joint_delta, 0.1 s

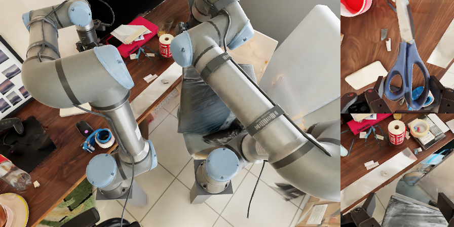R joints -58 -68 -105 -71 81 16, 459 -139 426, 46 10 -88, 22 -97 1, 88. L joints -69 -104 -87 -94 96 39, 519 309 233, -27 1 -96, -32 -94 8, 70. Camera -191 -34 971, 49 -1 -87, -4 -100 -1

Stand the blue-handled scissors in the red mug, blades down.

L494326786250571433460
